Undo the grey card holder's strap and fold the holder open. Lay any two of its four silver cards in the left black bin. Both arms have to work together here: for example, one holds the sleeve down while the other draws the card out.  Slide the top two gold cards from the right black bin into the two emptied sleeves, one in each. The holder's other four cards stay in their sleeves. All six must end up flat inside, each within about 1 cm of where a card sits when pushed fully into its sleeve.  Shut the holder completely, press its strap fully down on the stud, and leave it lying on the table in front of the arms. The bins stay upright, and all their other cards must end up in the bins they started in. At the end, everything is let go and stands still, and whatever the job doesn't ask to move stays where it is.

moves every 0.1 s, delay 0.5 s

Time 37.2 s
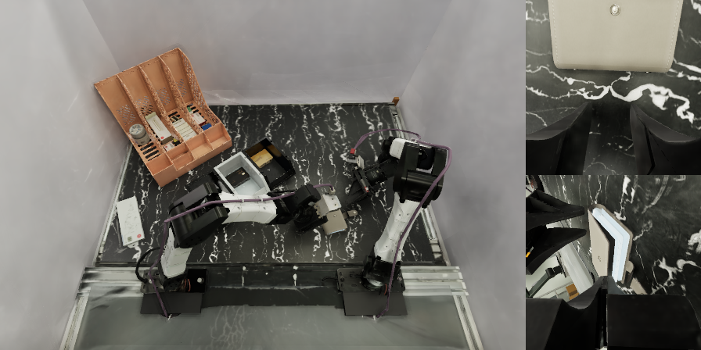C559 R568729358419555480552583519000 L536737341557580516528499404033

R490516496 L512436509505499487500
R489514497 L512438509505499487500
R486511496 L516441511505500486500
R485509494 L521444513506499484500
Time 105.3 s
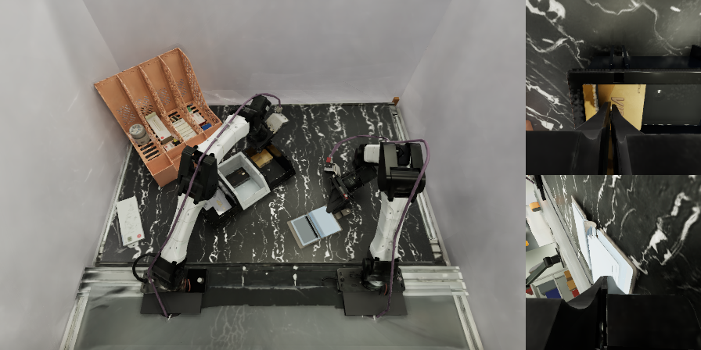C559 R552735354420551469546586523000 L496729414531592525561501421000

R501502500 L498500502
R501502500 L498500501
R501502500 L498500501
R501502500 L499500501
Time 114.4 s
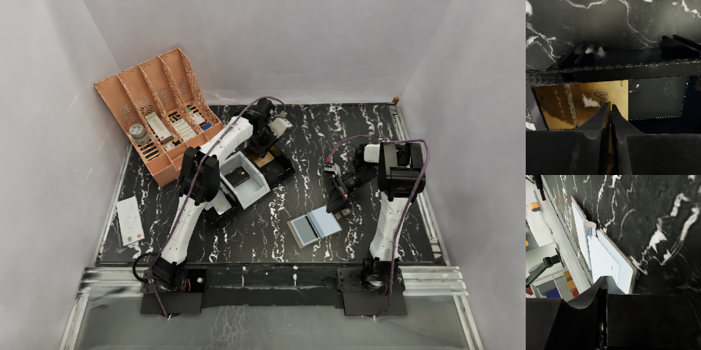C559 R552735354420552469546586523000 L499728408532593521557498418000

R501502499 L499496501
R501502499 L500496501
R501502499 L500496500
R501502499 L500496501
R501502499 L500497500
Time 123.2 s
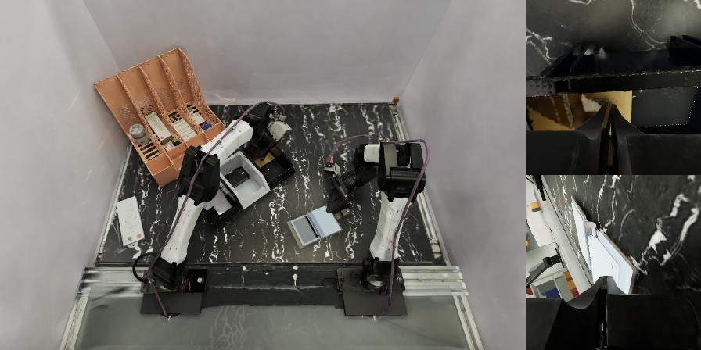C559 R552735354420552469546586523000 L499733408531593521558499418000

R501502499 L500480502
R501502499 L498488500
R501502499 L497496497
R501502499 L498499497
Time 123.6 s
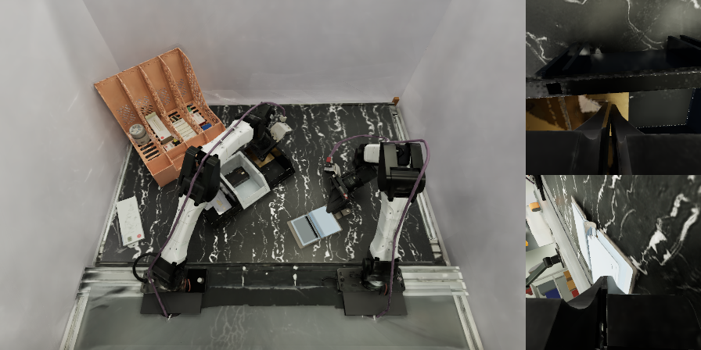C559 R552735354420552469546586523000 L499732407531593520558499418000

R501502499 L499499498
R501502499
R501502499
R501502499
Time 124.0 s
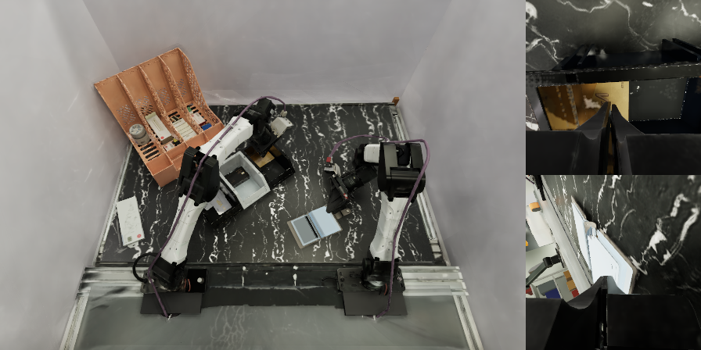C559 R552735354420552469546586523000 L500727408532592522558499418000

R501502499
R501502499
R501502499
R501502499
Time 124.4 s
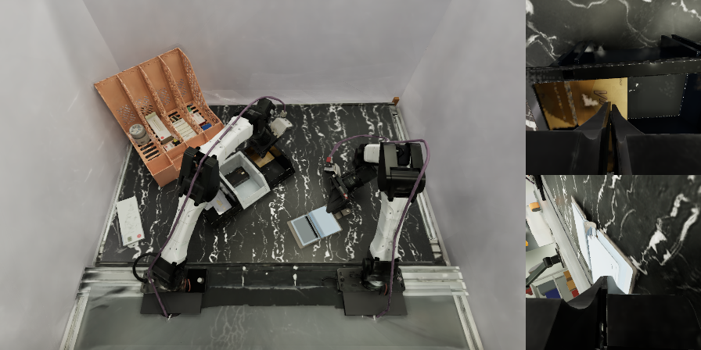C559 R552735354420552469546586523000 L499727408531593521558499419000

R501502499
R501502499
R501502499
R501502499
R501502499 L498501503
R501502499 L495504507
R501502499 L493507509
R501502499 L491511511
R501502499 L491515510
R501502499 L493517509
R501502499 L496521506
R501502499 L498527504
R501502499 L498529503499502501500
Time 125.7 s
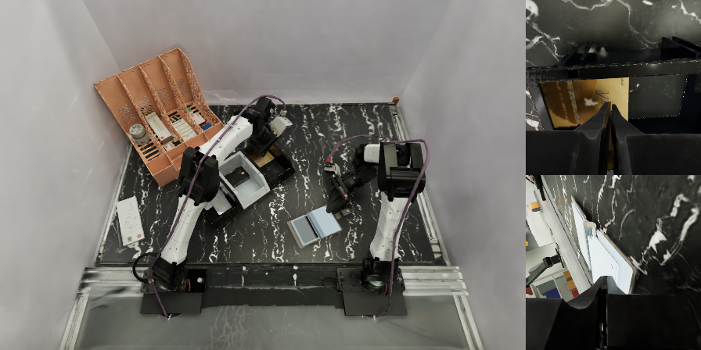C559 R552735354420552469546586523000 L498726409532592523559499419000

R501502499 L498531502498502502500
R501502499 L497531501497502502500
R501502499 L497527502498502502500
R501502499 L497527501498502502500
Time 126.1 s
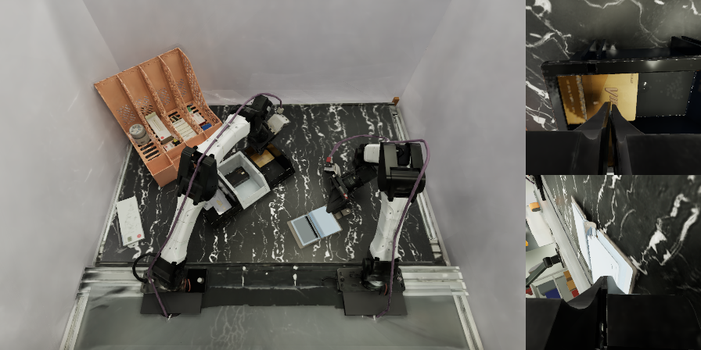C559 R552735354420552469546586523000 L498726411532592524560500420000

R501502499 L498528500498502502500
R501502499 L499528498497502502500
R501502499 L499527496497502502500
R501502499 L501525495498502502500
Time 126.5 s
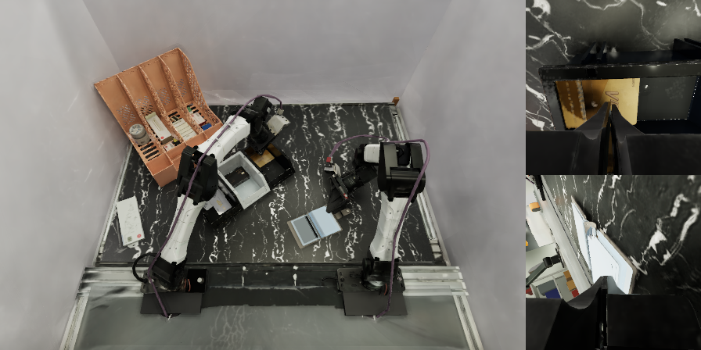C559 R552735354420552469546586523000 L498727411532592524560500420000

R501502499 L502525493498502502500
R501502499 L503522493498502502500
R501502499 L504516494
R501502499 L505512495
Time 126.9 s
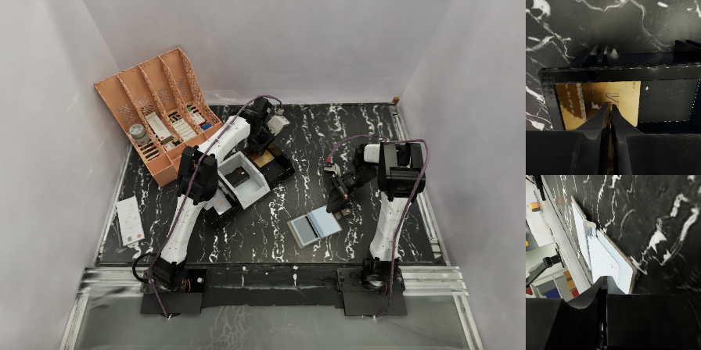C559 R552735354420552469546586523000 L498728411532591524560500420000

R501502499 L504512494
R501502499 L503510494
R501502499 L503508495
R501502499 L502501497
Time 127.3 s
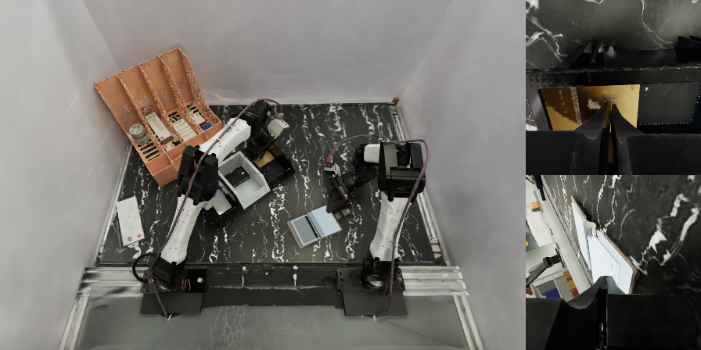C559 R552735354420552469546586523000 L498731409531592522560499420000

R501502499 L502495499
R501502499 L500491501
R501502499 L498486502
R501502499 L498484502
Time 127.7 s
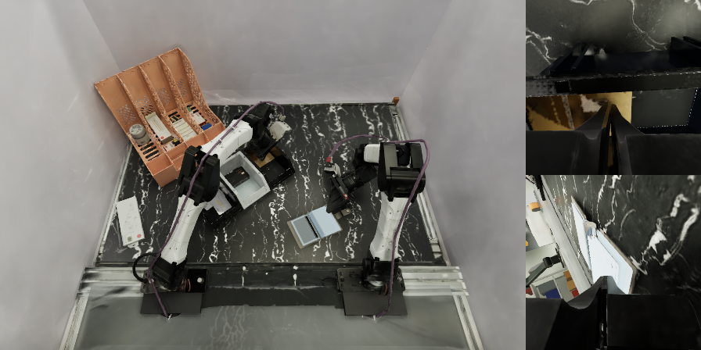C559 R552735354420552469546586523000 L499733408531593521559499419000

R501502499 L497487501
R501502499 L496496498
R501502499 L496501497
R501502499 L496504498
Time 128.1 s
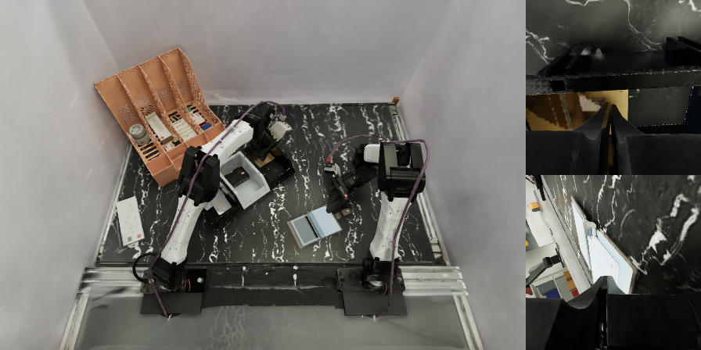C559 R552735354420552469546586523000 L500730408532592522559499419000

R501502499 L497504499
R501502499 L498504500
R501502499 L499504500
R501502499 L498505500
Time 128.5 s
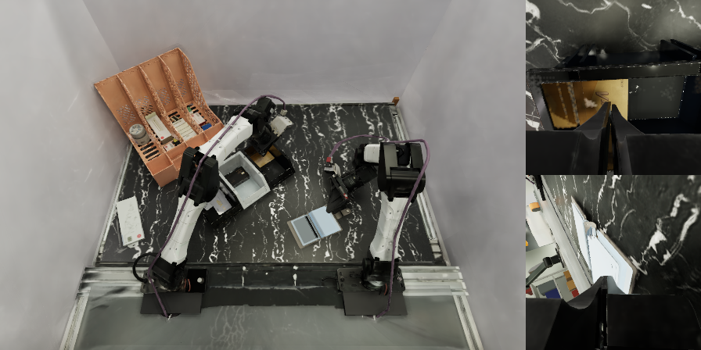C559 R552735354420552469546586523000 L500726408532592523559499419000

R501502499 L498505500
R501502499 L498505500
R501502499 L499504500
R501502499 L499504500
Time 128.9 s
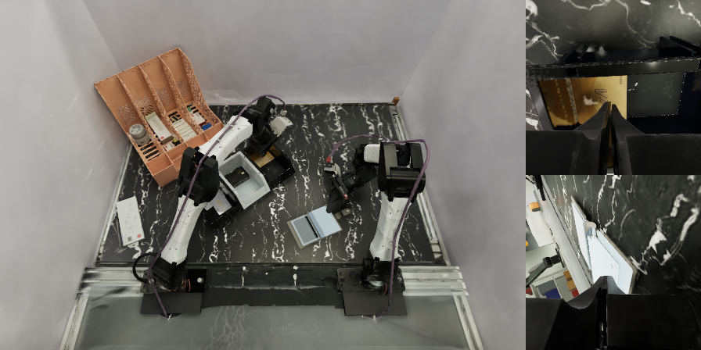C559 R552735354420552469546586523000 L500726408532592522559499419000

R501502499 L500504500
R501502499 L500504500
R501502499 L500504500
R501502499 L500504500
R501502499 L498507502
R501502499 L496510505
R501502499 L494513508
R501502499 L493516509
R501502499 L494516509
R501502499 L495515509
R501502499 L497513509
R501502499 L499513508
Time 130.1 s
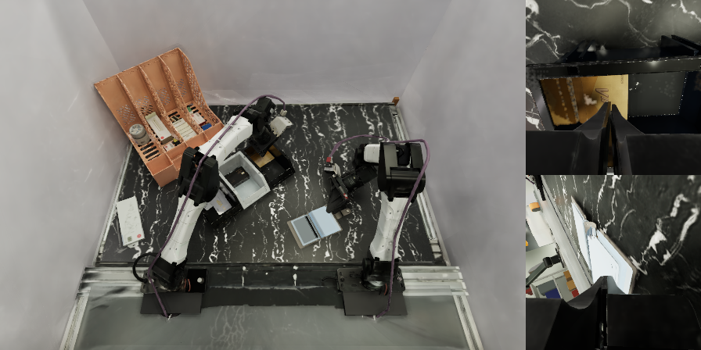C559 R552735354420552469546586523000 L499726408531592522558500419000

R501502499 L499515507
R501502499 L499515506
R501502499 L499516505
R501502499 L498518503
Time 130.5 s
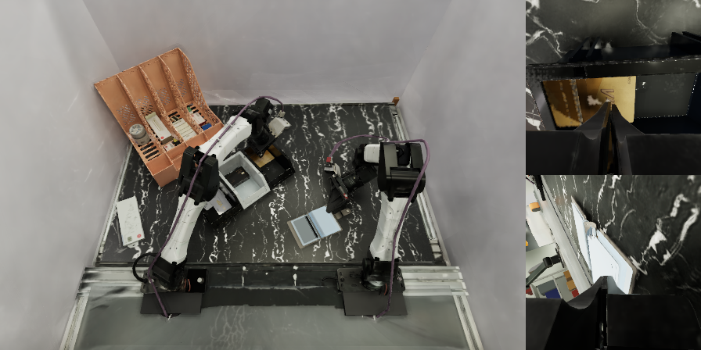C559 R552735354420552469546586523000 L497729409530593521559500419000

R501502499 L497518502
R501502499 L497518501
R501502499 L497517501
R501502499 L497516501
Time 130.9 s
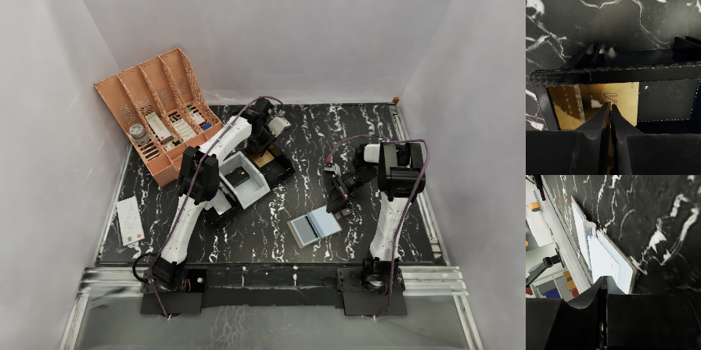C559 R552735354420552469546586523000 L498729411531592523558501419000

R501502499 L497516501
R501502499 L496516501
R501502499 L497515500
R501502499 L498510500
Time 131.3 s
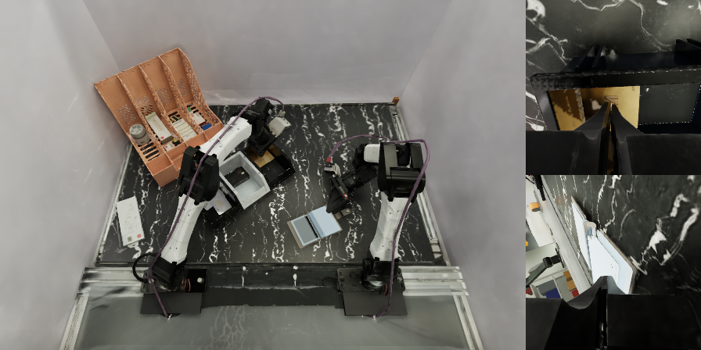C559 R552735354420552469546586523000 L498729411531592523558501419000

R501502499 L501503500
R501502499
R501502499
R501502499
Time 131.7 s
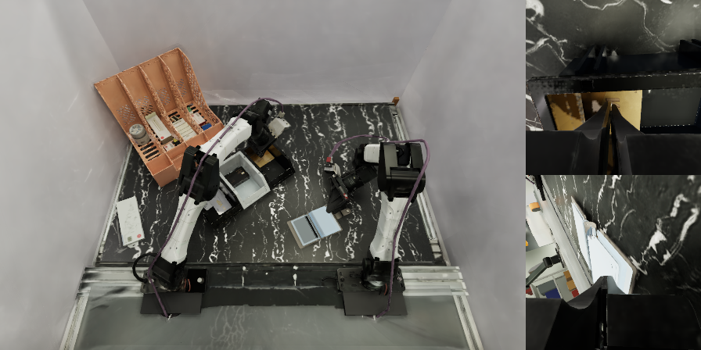C559 R552735354420552469546586523000 L497733411530593522559500419000

R501502499
R501502499
R501502499
R501502499
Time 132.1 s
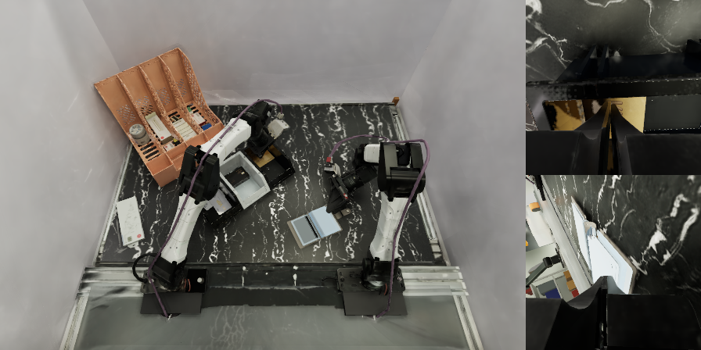C559 R552735354420552469546586523000 L497733411531592523559500419000

R501502499
R501502499
R501502499 L500501498
R501502499 L501501497
R501502499 L502501495
R501502499 L504501493
R501502499 L505501491
R501502499 L506501489
R501502499 L505501490
R501502499 L504501490
R501502499 L505501490
R501502499 L504501490
R501502499 L504501490
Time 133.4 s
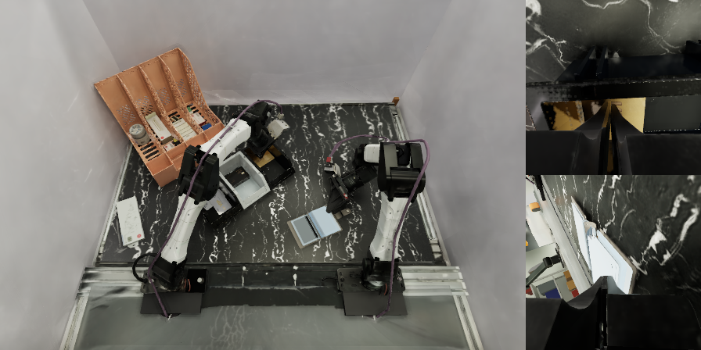C559 R552735354420552469546586523000 L497733411532592523558500419000

R501502499 L504501490
R501502499 L504501490
R501502499 L504501490
R501502499 L504501490
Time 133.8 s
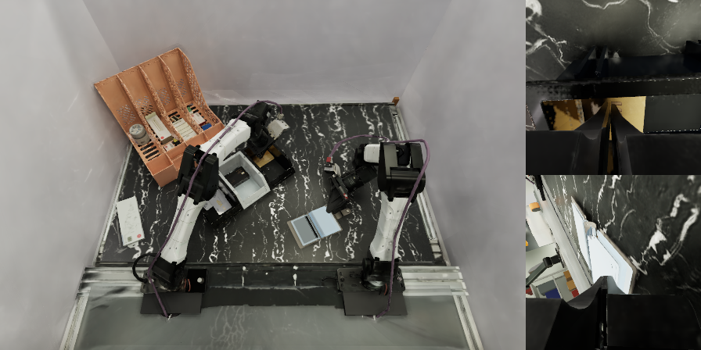C559 R552735354420552469546586523000 L497733411532592524558501419000

R501502499 L504501490
R501502499 L504501490
R501502499 L505501490
R501502499 L505501490
R501502499 L504500490
R501502499 L504500490
R501502499 L505499490
R501502499 L505499490
R501502499 L505498490
R501502499 L505498489
R501502499 L505498489
R501502499 L505498489
R501502499 L506497489
R501502499 L505497489
R501502499 L504497490
R501502499 L502497491
R501502499 L500496492
R501502499 L499496493
R501502499 L498496494
R501502499 L497495495
R501502499 L497492496
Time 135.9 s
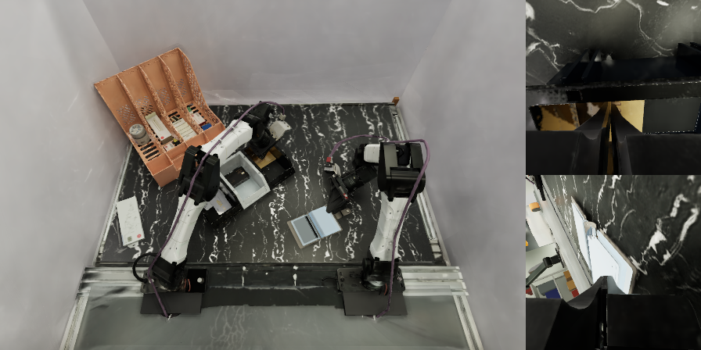C559 R552735354420552469546586523000 L499733410532592524558501418000

R501502499 L497490496
R501502499 L497485499
R501502499 L497480501
R501502499 L498477504
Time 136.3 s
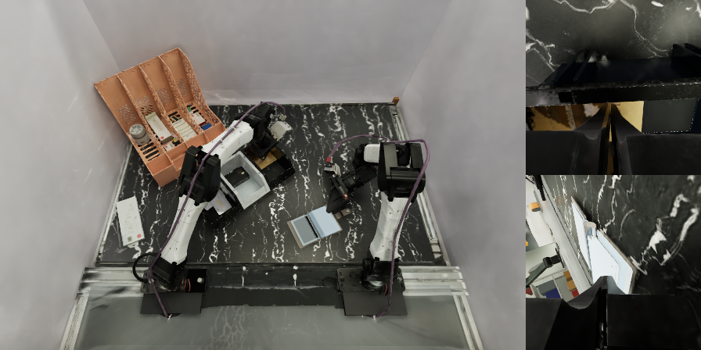C559 R552735354420552469546586523000 L500733409532592523558500419000

R501502499 L501475509504500498500
R501502499 L503475514506500497500
R501502499 L504478516507500496500
R501502499 L504481516507500496500
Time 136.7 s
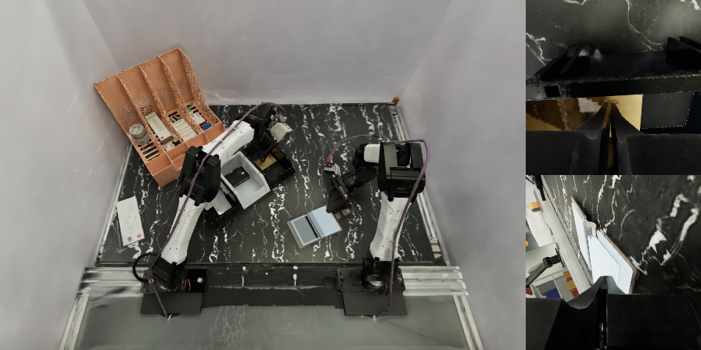C559 R552735354420552469546586523000 L498733405529594518558497419000

R501502499 L505482516507500496500
R501502499 L505482517507500496500
R501502499 L505482517508500496500
R501502499 L505484516507500496500
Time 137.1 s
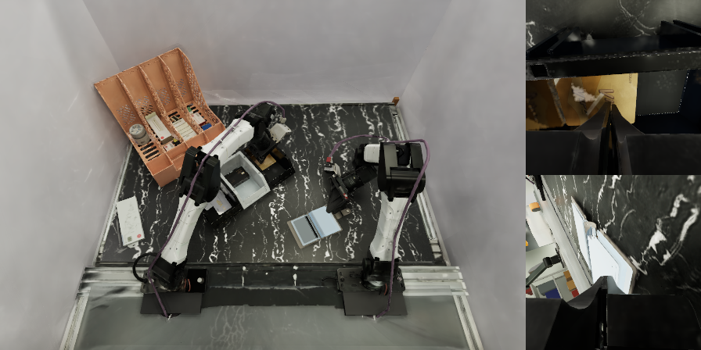C559 R552735354420552469546586523000 L498731404528595516558496419000

R501502499 L503490511505500497500
R501502499 L503492509504500498500
R501502499 L503493508504500498500
R501502499 L501495506503500499500
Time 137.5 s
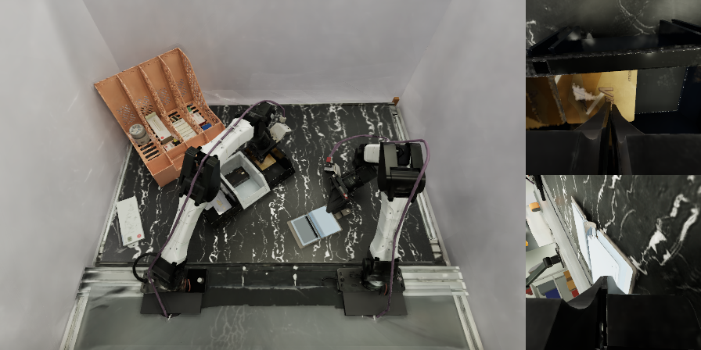C559 R552735354420552469546586523000 L498729405529594518558497419000

R501502499 L500498503
R501502499 L499499501
R501502499
R501502499 L498499500
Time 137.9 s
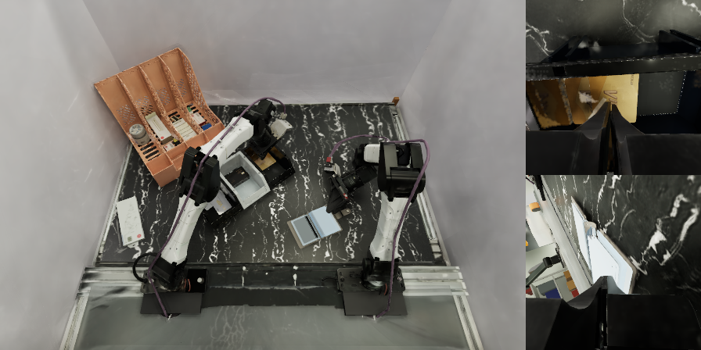C559 R552735354420552469546586523000 L500727407531593521558499419000

R501502499 L498500499
R501502499 L498500499
R501502499 L498500499
R501502499 L498500499
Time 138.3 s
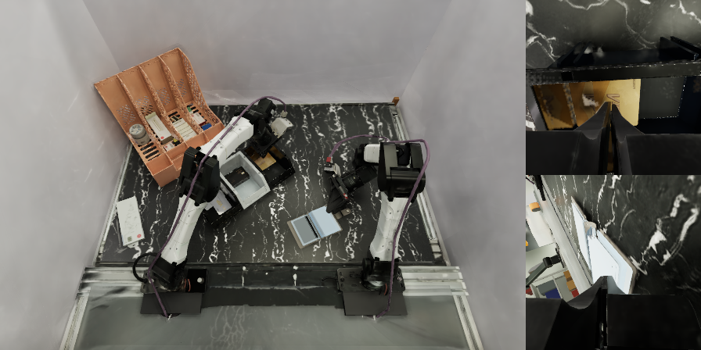C559 R552735354420552469546586523000 L500727408531592522558499419000

R501502499 L498500499
R501502499 L498500499
R501502499 L498499499
R501502499 L499501498501500501540
R501502499 L500504497502499502540
R501502499 L502506497504499503540
R501502499 L505506499505499503528
R501502499 L507506500506499503524
R501502499 L510505499506499503514
R501502499 L509507500505499502500
R501502499 L507508501503499501500
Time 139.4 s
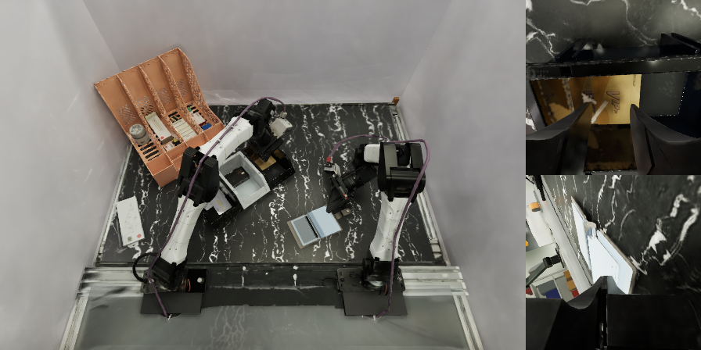C559 R552735354420552469546586523000 L498728407529593523559501419047

R501502499 L505506502
R501502499 L504508502
R501502499 L504510500
R501502499 L503511499
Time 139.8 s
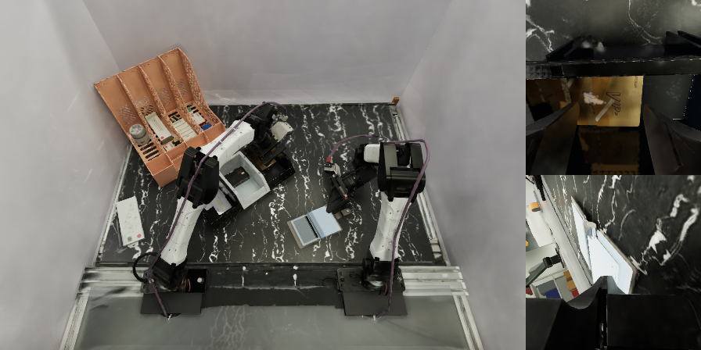C559 R552735354420552469546586523000 L499730406526593526558507419066

R501502499 L503511499
R501502499 L504509500
R501502499 L504509500
R501502499 L504510499
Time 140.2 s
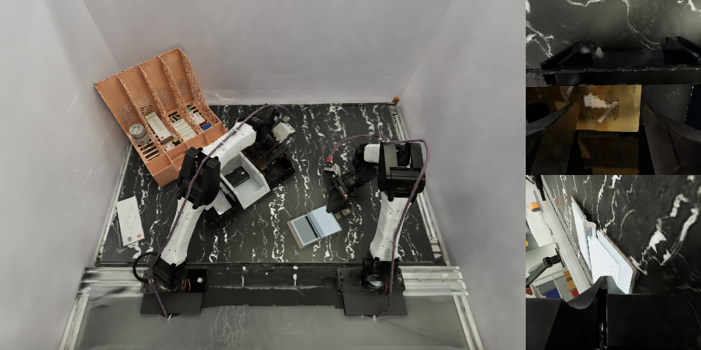C559 R552735354420552469546586523000 L500731407526592528558508419066

R501502499 L503509499
R501502499 L503507499
R501502499 L504506499
R501502499 L504506499
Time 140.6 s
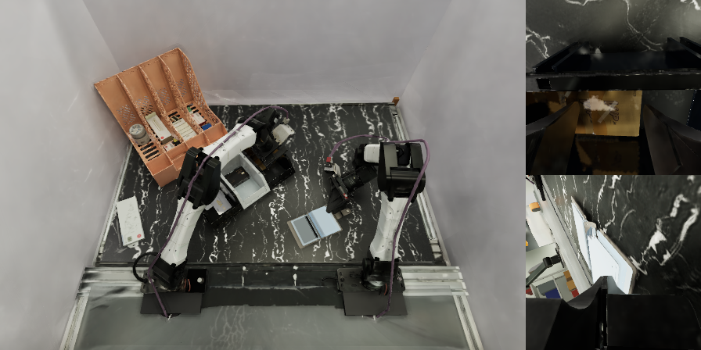C559 R552735354420552469546586523000 L500732407526592528558508419066

R501502499 L504506499
R501502499 L502506499
R501502499 L502506498
R501502499 L502506498
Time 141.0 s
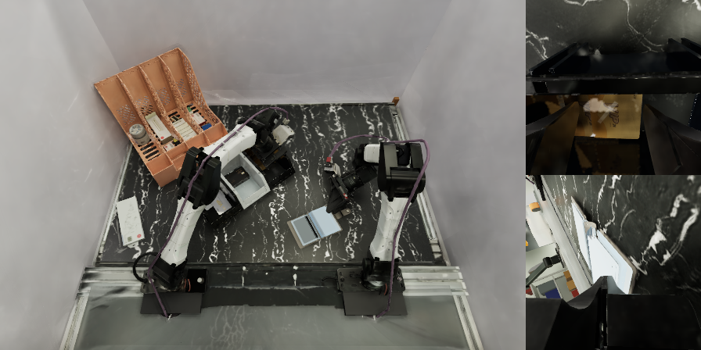C559 R552735354420552469546586523000 L500733407526592528558508419066

R501502499 L501506498
R501502499 L500506498
R501502499 L499506499
R501502499 L499505499
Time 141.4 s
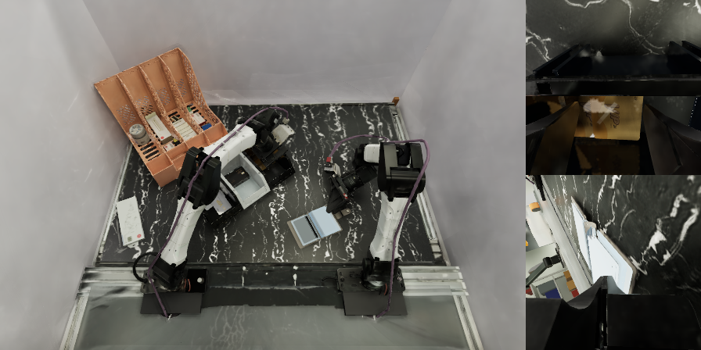C559 R552735354420552469546586523000 L500733407526592529559508420066

R501502499 L499504500
R501502499 L499504500
R501502498 L499504500
R501502499 L499504500
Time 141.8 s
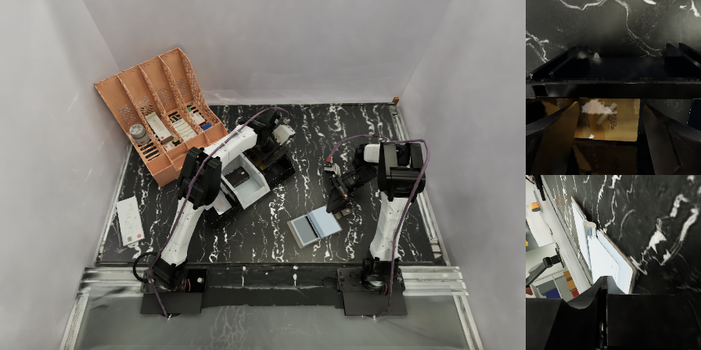C559 R552735354420552469546586523000 L501733407526592529559508420066

R501502499 L499504500
R501502499 L499503500
R501502499
R501502499
R501502499
R501502499 L501500500500500500495
R501502499 L500501500500500500495
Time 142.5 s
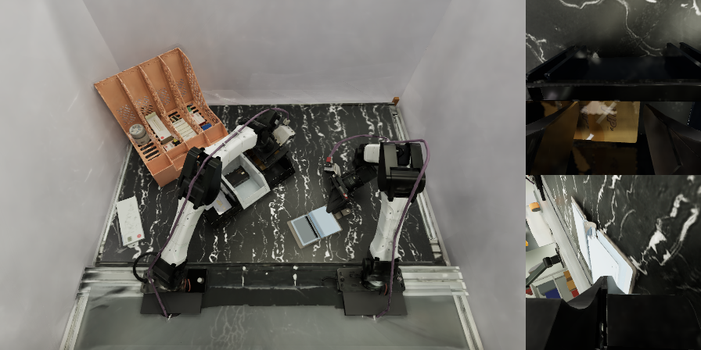C559 R552735354420552469546586523000 L501734407526592529559508420066

R501502499 L500501500500500500494
R501502499 L500501500500500500494
R501502499 L501501499500500500495
R501502499 L501501499500500500494
R501502499 L500501499500500500494
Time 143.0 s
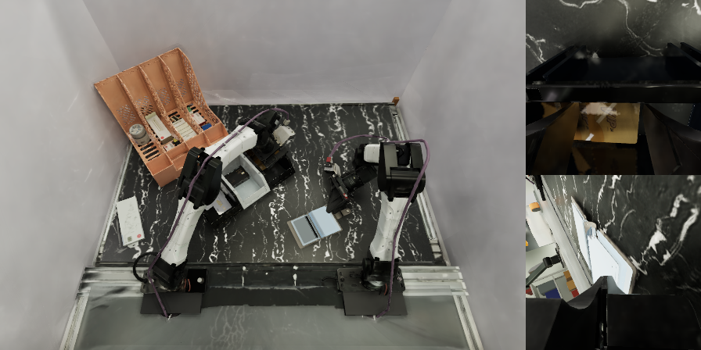C559 R552735354420552469546586523000 L500734407526592529559508420061

R501502499 L500501499500500500494
R501502498 L500501499500500500495
R501502499
R501502499 L500497499
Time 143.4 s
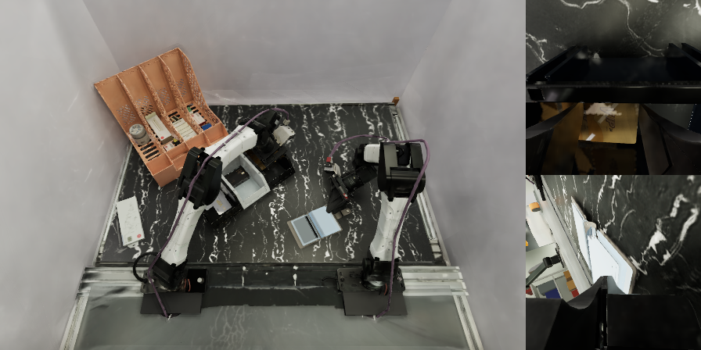C559 R552735354420552469546586523000 L500734407526592529559509420054

R501502499 L501493498500500500507
R501502499 L501489498
R501502499 L501485497
R501502499 L501485497
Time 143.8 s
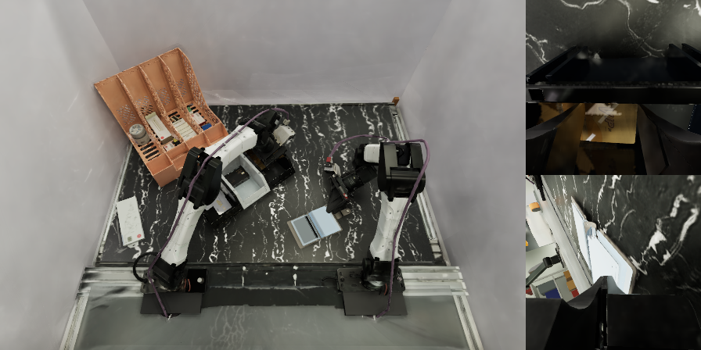C559 R552735354420552469546586523000 L500734407526592529559509420053

R501502499 L501485498
R501502499 L501485498
R501502499 L501485498
R501502499 L501485499
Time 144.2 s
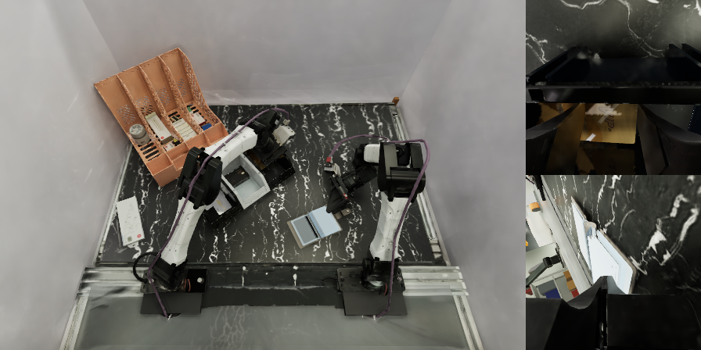C559 R552735354420552469546586523000 L500734407526592529559509420053

R501502499 L501485499
R501502499 L502486500
R501502499 L502488502
R501502498 L502490502
R501502499 L501492502
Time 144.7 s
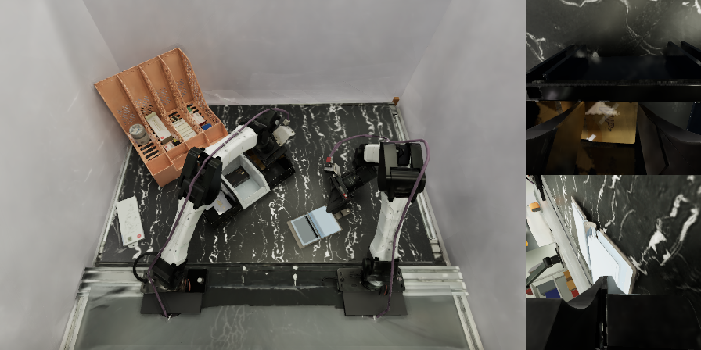C559 R552735354420552469546586523000 L500734406525593528559508420053

R501502498 L501493502
R501502499 L500494502
R501502499 L500494502
R501502499 L500494502
